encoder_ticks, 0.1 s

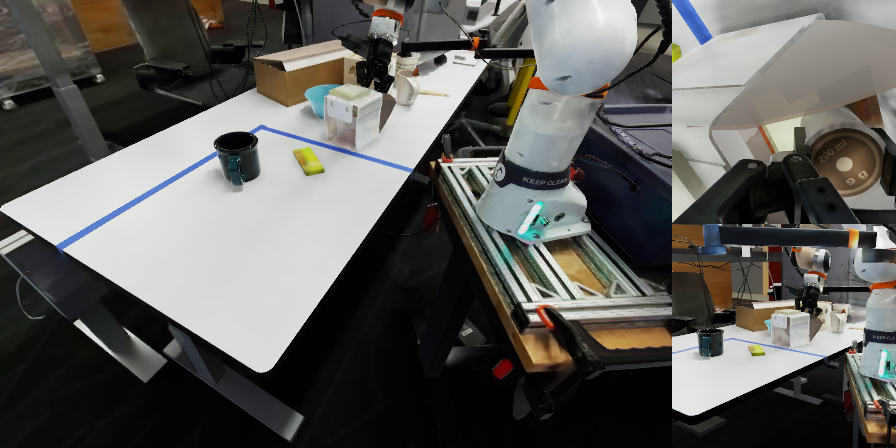R joints -37 35 -39 -105 42 97 144, 447 251 95, -55 22 -81, 36 -81 -47, 40. Camera -529 407 466, 75 -5 -66, -5 -100 1
1623,2447,1607,849,2521,3150,3683,40

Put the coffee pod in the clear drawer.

1623,2446,1607,850,2521,3149,3684,53
